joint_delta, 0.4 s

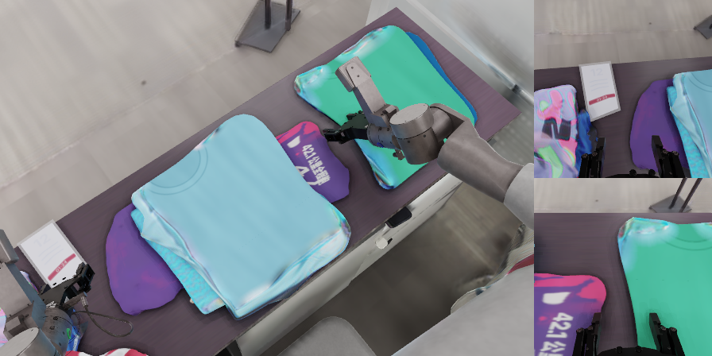R joints -2 44 -16 -84 48 32 -10, 470 -400 37, 64 -2 -77, -3 -100 0, 56. L joints -23 53 46 -114 -93 34 48, 466 194 171, 62 -18 -76, -12 -98 14, 56. Camera 125 59 943, 34 -26 -90, -61 -79 0

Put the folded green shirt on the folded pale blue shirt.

R509492488527489484510499
